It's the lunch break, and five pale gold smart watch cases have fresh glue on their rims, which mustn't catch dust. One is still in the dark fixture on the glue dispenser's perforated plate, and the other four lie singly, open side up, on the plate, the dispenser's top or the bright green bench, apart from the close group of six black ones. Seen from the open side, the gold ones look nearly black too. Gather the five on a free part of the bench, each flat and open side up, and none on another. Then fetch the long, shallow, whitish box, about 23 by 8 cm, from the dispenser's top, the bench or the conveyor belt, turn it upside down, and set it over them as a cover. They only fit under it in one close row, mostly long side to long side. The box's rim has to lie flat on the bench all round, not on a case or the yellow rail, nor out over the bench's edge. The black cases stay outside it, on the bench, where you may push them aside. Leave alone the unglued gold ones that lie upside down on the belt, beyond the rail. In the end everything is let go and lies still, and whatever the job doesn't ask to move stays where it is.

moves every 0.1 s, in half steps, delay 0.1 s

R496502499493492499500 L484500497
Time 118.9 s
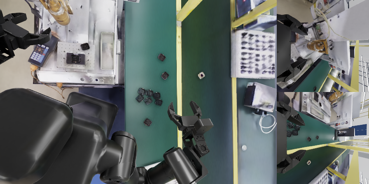C579 R578654248499557582600498502094e531657150 L430654330541557572587499451095e342659263

R493506499487486500500 L470500496
R483512499473470496500 L433498490
R474518497459456493500 L402496485e488512413
R468524495446444485500 L385494490e493512413
R465528495439436477500 L382496490
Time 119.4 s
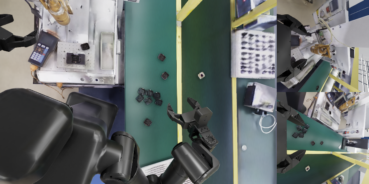C579 R573656248482575563595498530094e544643148 L416654326542557571586499449095e341661251

R467526497448440476500 L413496494
R473524496458450476500 L443496498
R483516496471468482500e539432528 L476498498
R487508497483478489500e523450519 L492498501e488490483
R495502496492490494500 Le487488484
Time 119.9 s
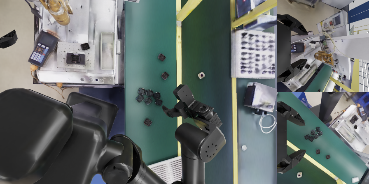C579 R566661247480596521573500568094e562618154 L400653325541557572587499451095e343664243

L496500499
hold
hold
hold
hold
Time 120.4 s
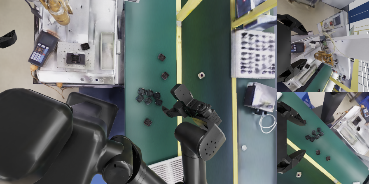C579 R566661247481596519572500570094e563616155 L400653325541557572587499451095e342663241

hold
hold
hold
R498508496498494499470
R496514489498486499470
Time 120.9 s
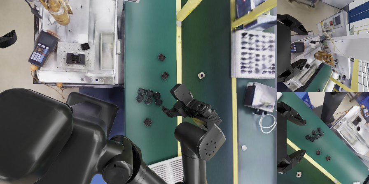C579 R566661247482597519571500570092e562616155 L400653325541557572587499451095e342663241

R490528474497470497475
R489540463495458496489
R483560448495442493500e469478462
R480572438495428491500e468470464
R478578428493420489500
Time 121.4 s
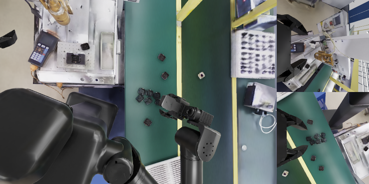C579 R562671239482598509536498593065e557614148 L400653325541557572587499451095e342663241

R475582426495416491500
R473584425498416490500
R472584426500416490500
R472580429502420491500
R473574432503424493500
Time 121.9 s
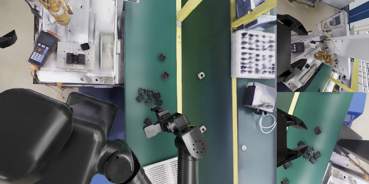C579 R556692221494600498458500591065e552611144 L400653325541557572587499451095e342663241

R477560446504438495500
R480546458504450498500
R484530475504468498500
R487518484503482500500
R492508494502490501500
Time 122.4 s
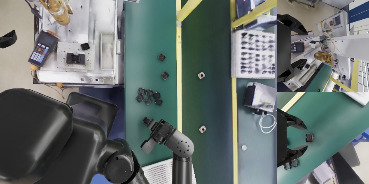C579 R553705209500600499421501561065e549614141 L400653325541557572587499451095e342663241

R496502499
hold
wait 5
R497512500
R496524499500502500500
R498526499
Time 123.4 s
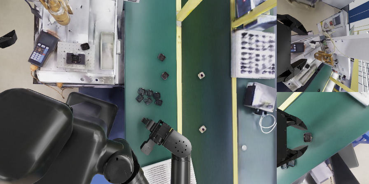C579 R551707208500600500419500559065e548615141 L400653325541557572587499451095e342663241

R498522499
R500516500
R500510500
R502504501500502500460
R502502501500502500460
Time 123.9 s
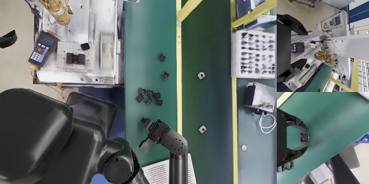C579 R551712208499600500420500560060e548616141 L400653325541557572587499451095e342663241

R502500501500502500460
R502500501500500500460
R503500500500500500460
R503500500500500500460
R500484500
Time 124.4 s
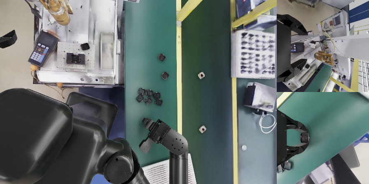C579 R551712208499600500420499560046e549616141 L400653325541557572587499451095e342663241

R502470501
R498458519500506497490
R494450536500512497490
R487470574500524500490
R483492604500534500490
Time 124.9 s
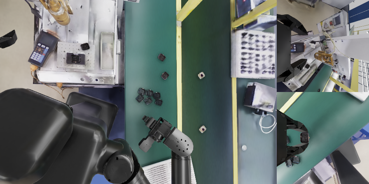C579 R550703215500600500426500567046e552614144 L400653325541557572587499451095e342663241

R472500618499536502490
R470500624500538500490
R470500627500538500490
R471500626499540502490
R473500627500540500490
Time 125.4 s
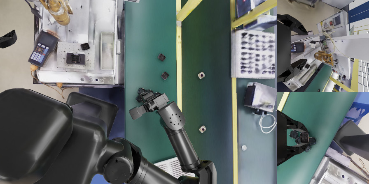C579 R544702247499600500456500590046e570615170 L400653325541557572587499451095e342663241

R474502628501538498490
R476500626501538498490
R479498629501540498490
R483504607501532498490
R487512587501524498490
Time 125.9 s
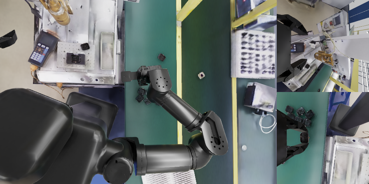C579 R538702280499600500492500600046e578610210 L400653325541557572587499451095e342663241

R492524548500514500490
R498530522500506500490
R500522503
R499506502
hold
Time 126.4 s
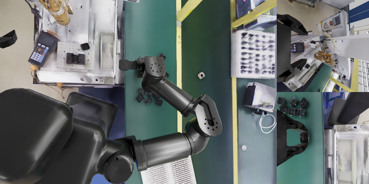C579 R537707288500600500501500600046e576611222 L400653325541557572587499451095e342663241

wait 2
R500510500
R498518499
R497520497
R498518499
R501514498
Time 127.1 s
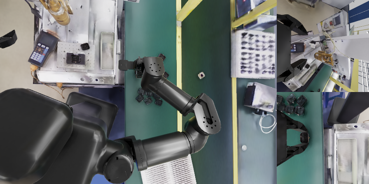C579 R536710289499600500501500600046e575612223 L400653325541557572587499451095e342663241

R501508498
R500504497500498500520
R498504499500498500520
R498502499500500500517
R500502500500500500508
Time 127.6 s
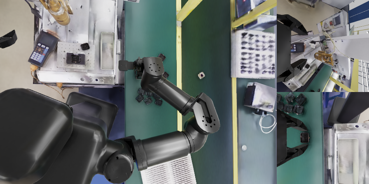C579 R536711289500600500501500600060e575613223 L400653325541557572587499451095e342663241

hold
hold
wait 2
R500486500
R500470500
R484452507500508503500
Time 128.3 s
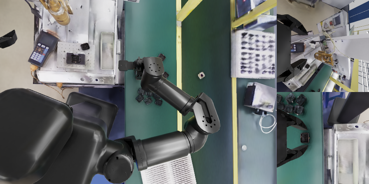C579 R536710288500600500501500600064e575613224 L400653325541557572587499451095e342663241

R469442516501516506500
R431462535502526510500
R404488546504538511500
R383500550504546514500
R377500555505550517500
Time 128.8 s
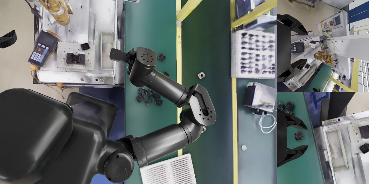C579 R521703295493600502526500596064e571616234 L400653325541557572587499451095e342663241

R390498548505542517500
R410500538506536515500
R420500536506536512500
R416494548508542509500e447506557
R399490552510548510500e438522555
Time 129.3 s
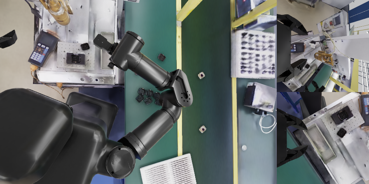C579 R499704304485598510555500583064e557631249 L400653325541557572587499451095e342663241

R385492557510552513500e439518551
R363494565512564514500e434518550
R354498570513572513500e426526548
R370504563511568509500e426530541
R394510546508556506500e429534531
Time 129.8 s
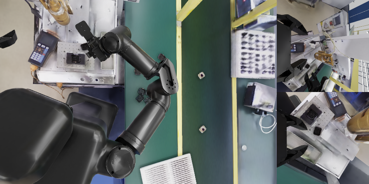C579 R472702319482594529584499554064e545634259 L400653325541557572587499451095e342663241

R437510521505528504500
R466504511503514503500
R485502506502508501500
R493502499
hold
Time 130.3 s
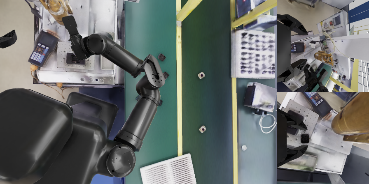C579 R458704324487592536594500535064e535639263 L400653325541557572587499451095e342663241

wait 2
R503510500
R507518498
R507522495
R505522497
R501514498
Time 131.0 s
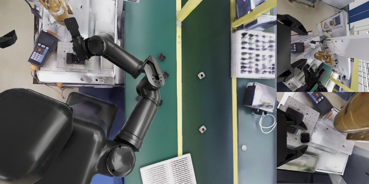C579 R459707323487592536594500534064e536641262 L400653325541557572587499451095e342663241

R503508500
R503504500500502500460
R501504498500502500460
R501502498500500500460e502492504
R500500500500498500460e502490504
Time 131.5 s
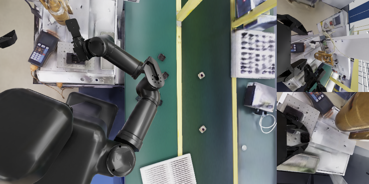C579 R460709323487592536594500533046e536641262 L400653325541557572587499451095e342663241

R500500500498498499460
R498500499500500500460
R500486500
R501470498
R519458495500492500490
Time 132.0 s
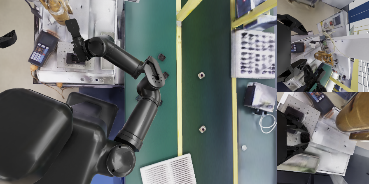C579 R460707322487593535594500534046e537640261 L400653325541557572587499451095e342663241

R536456490500484500490
R573472479502472501490
R596488467502462501490
R618496461501460498490e590454442
R617492456501454498490e588450432
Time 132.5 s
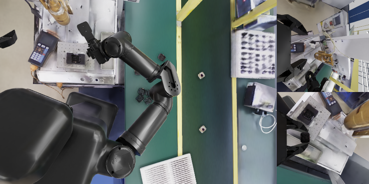C579 R476702316478593531583501555046e551633255 L400653325541557572587499451095e342663241

R600492465503464497490
R572492471500474500490
R558494475500476500490
R561496475501476498490
R580498464500466500490
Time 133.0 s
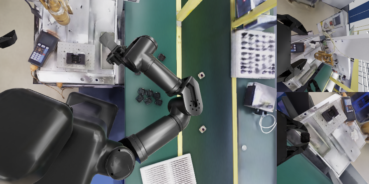C579 R499701308470593524564500577046e567624239 L400653325541557572587499451095e342663241

R561498472500476500490
R580502464498472499490
R600500455500456500490
R632502447500456497490
R622502447498456499490
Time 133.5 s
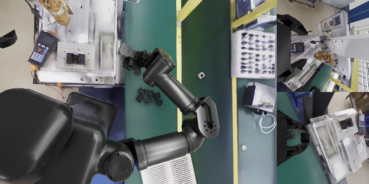C579 R521701299464592513534500594046e576616221 L400653325541557572587499451095e342663241

R626504452498458499490
R604510463498468499490
R585514474498476499490
R544522484500486500490
R522532495
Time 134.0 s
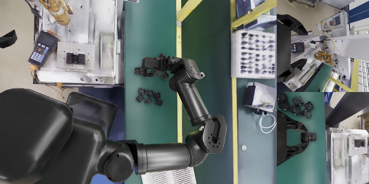C579 R546703289462592501502500600046e578614208 L400653325541557572587499451095e342663241

R505522497
R501506498
hold
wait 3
R502510501500498500490
R502518501
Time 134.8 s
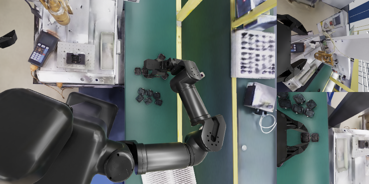C579 R547706289462592501502500600046e578616209 L400653325541557572587499451095e342663241

R502522501
R501518498
R496512499
R490506500
R493504499498498499520
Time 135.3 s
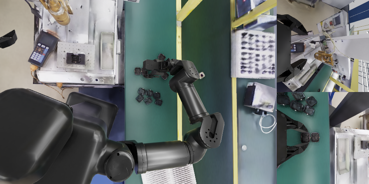C579 R547710289462593501501500600046e578617210 L400653325541557572587499451095e342663241

R497502497498498499520
R498500499500500500517
R501500498500500500508
hold
hold
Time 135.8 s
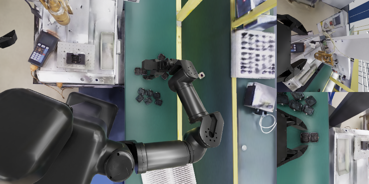C579 R546710289462593500500500600064e578617211 L400653325541557572587499451095e342663241

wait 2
R500486500
R500472500
R513464500501510496500
R528460500501518493500
R553476494498532483500
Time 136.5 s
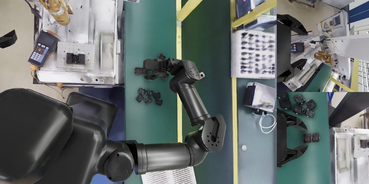C579 R549706288465594501505501600064e578615208 L400653325541557572587499451095e342663241

R576496492497546475500
R592504487493556471500
R605506484488562470500
R590504487489554476500
R572502491488544480500
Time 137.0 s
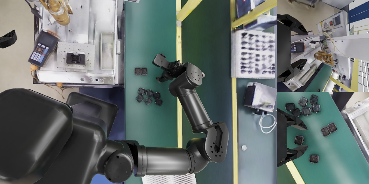C579 R573706284490599504551501586064e579613203 L400653325541557572587499451095e342663241

R547500496493528487500
R527500501496516492500
R513500500498508496500
R503498503
hold
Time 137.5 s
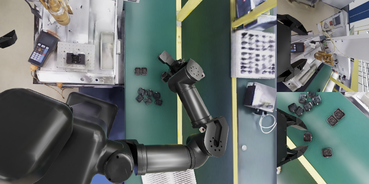C579 R582706283500600500567500574064e578613207 L400653325541557572587499451095e342663241

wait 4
R499510502
R497522500502502501500
R497526497
R498524499
R497516500
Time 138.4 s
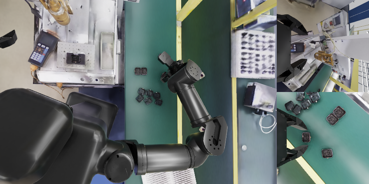C579 R582709283500600501568500574064e578614207 L400653325541557572587499451095e342663241

R498510499
R500504500499500502460
R500502500499500502460
R498502499500500500460
R498502499500500500460
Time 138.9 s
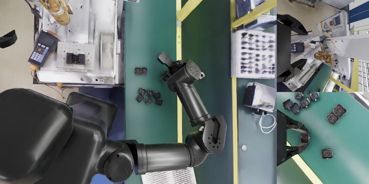C579 R582711283500600500568500573045e578614208 L400653325541557572587499451095e342663241

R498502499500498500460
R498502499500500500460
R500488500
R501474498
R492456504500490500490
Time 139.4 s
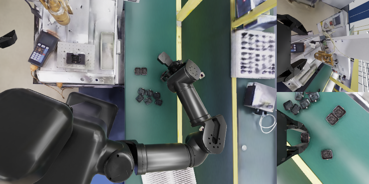C579 R581710282499600500568501574045e578614208 L400653325541557572587499451095e342663241

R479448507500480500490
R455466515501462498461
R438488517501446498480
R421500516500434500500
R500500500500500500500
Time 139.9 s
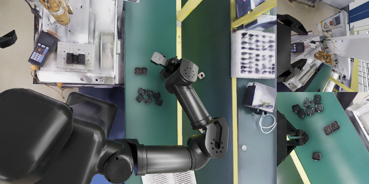C579 R571702286500600500540500591000e579611206 L400653325541557572587499451095e342663241

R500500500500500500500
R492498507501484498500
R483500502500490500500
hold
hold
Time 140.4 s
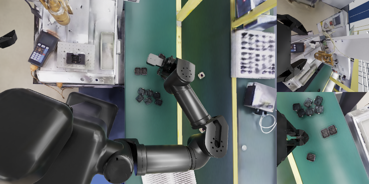C579 R569702286500600500534500594000e578611207 L400653325541557572587499451095e342663241

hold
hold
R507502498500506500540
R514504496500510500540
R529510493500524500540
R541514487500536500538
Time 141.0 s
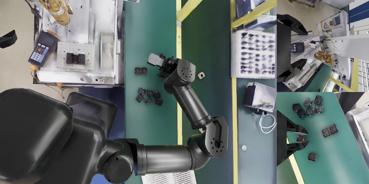C579 R571702286500600500540500592032e578611207 L400653325541557572587499451095e342663241

R547514486500540500526
R546514488500540500515
R533510491500528500506
R519506495500516500500
R508502499500506500500
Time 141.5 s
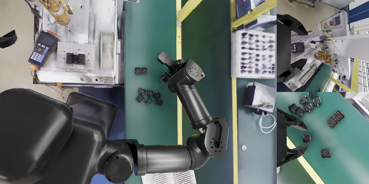C579 R581706282500600500566500575064e578612206 L400653325541557572587499451095e342663241

hold
hold
hold
R499510502502502501500
R500522500
R501526498500502500500
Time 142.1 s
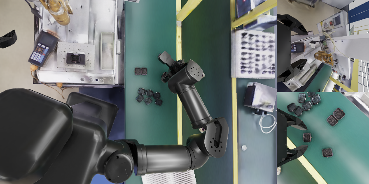C579 R582707282500600501568499574064e578613207 L400653325541557572587499451095e342663241

R500522500
R500514500499502502500
R500510500
R500504500500502500460
R499502502500500500460
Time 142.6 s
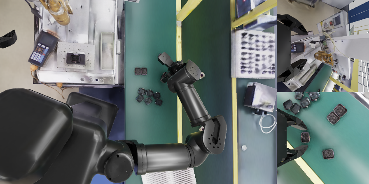C579 R582711282500600500569500572056e578614208 L400653325541557572587499451095e342663241

R499500502500500500460
R497500500500500500460
R500500500500500500460
R500500500500500500460
R500486500
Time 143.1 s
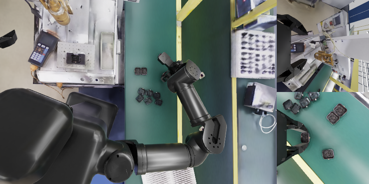C579 R582711282500600500569500572045e578614208 L400653325541557572587499451095e342663241

R500474500
R491456505501490498490
R479448507501482498490
R454466512502460501490
R435488517500444500490
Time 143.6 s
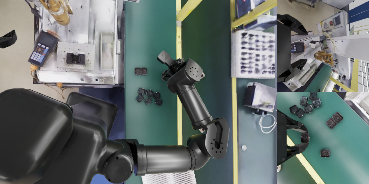C579 R579703283500600501560499580045e579612206 L400653325541557572587499451095e342663241

R421500516499434502490
R414502518499428502490
R433508513500442500490
R448514510500456500490
R473524504498476499490
